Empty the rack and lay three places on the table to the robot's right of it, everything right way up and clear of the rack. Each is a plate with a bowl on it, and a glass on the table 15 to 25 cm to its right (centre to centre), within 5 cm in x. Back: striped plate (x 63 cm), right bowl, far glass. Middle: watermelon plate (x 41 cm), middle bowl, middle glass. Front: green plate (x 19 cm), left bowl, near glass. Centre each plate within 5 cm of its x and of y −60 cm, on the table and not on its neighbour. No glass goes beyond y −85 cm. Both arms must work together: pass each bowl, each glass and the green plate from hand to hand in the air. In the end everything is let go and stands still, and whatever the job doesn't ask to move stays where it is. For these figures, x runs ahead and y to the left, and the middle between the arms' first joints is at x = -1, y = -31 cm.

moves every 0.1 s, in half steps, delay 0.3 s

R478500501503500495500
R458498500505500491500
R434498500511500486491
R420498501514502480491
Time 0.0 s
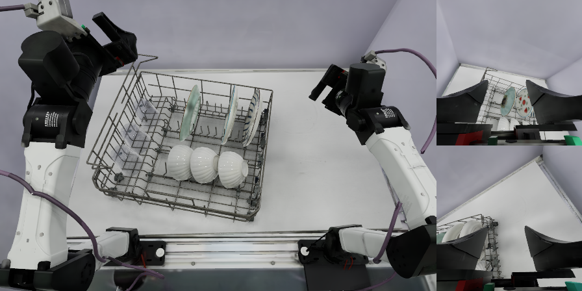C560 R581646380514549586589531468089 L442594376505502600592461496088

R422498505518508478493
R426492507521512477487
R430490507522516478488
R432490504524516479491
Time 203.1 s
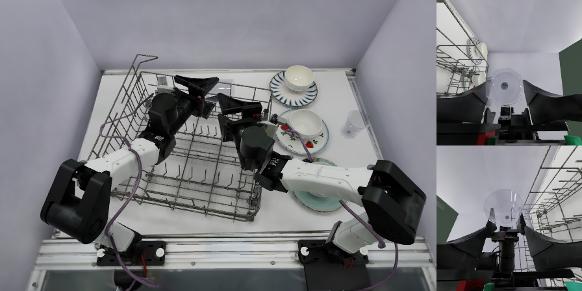C560 R502644369481502598501600498088 L498644386550502586500400502072

hold
hold
hold
L500496500
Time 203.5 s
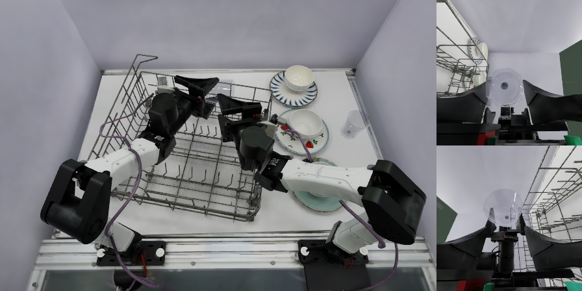C560 R502644369481502598501600498088 L498645386550503586501400503072

L500496500
R501498514501498498500 L500496500
R501498529500494496500 L500496500
R502500548500492493500 L500496500
R503506562497490489500 L500496500
R499514560495488485500 L500496500
R494518552495486485500 L500496500
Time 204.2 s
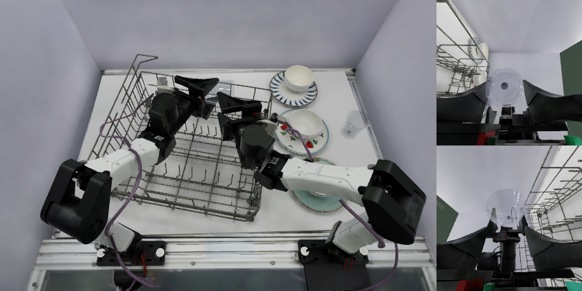C560 R502643371480501598500600499088 L498645386550503586501400503072

R493514531496488488500
R492512516499490490500
R494510506500492493500
R496510502500496493500
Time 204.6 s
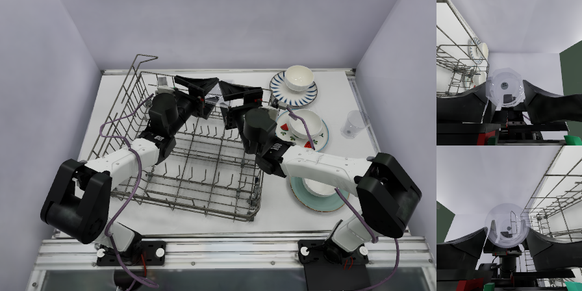C560 R503643380478504597503600497088 L498645386550503587501400503072

R498510503500498493467
R498510503500498493467
R500504504500498496475
R501504503500498496475
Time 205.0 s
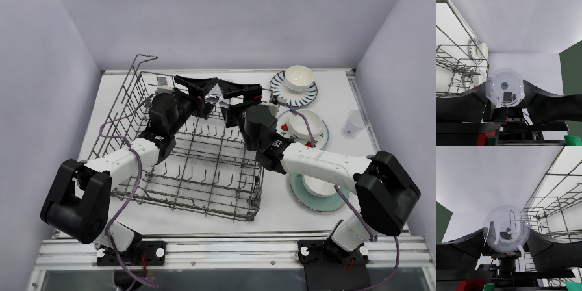C560 R503643381475505597505600496085 L498645386550503587500400503072

R501504503500500496475
R501504503 L500498500502500501517
R502504501 L501498498502500501517
R502504501 L501498498502500501516
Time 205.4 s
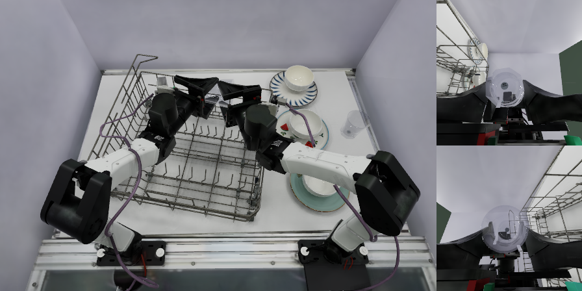C560 R503644381474505596505600496081 L497645387550503587500400503072

R503496499
R503492499501500505490
R503492499501500505490
R503492499501500505490
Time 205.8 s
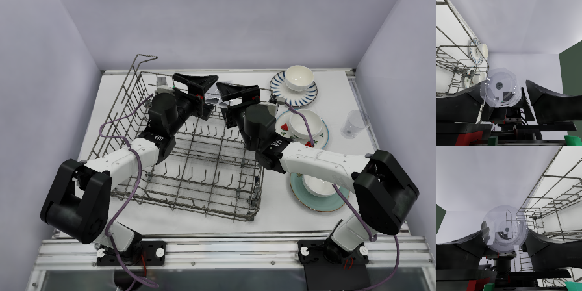C560 R502645381474507596510599496081 L497645387549503587500400503088

R523490504501502503490 L484500504
R543486510499502497490 L467500508
R568484522497504489490 L453502512
R586482528494504478490 L442504515
R589482530493502473490 L443506510
R558486516494498478490 L464512502
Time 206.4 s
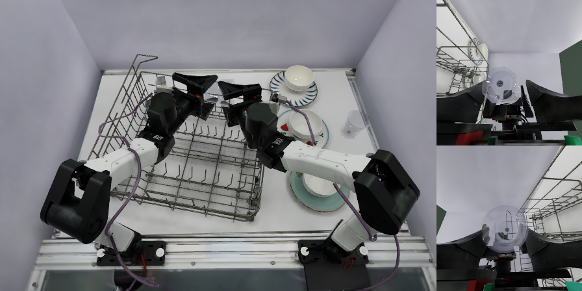C560 R505645383474507596510599495081 L495645387550503587501400503088

R549480515493494477490 L469518498495506501500
R551472516494492475490 L468524499495506501500
R566464523493492473490 L456528504493506500500
R557460518498496480490 L463528504493504500500
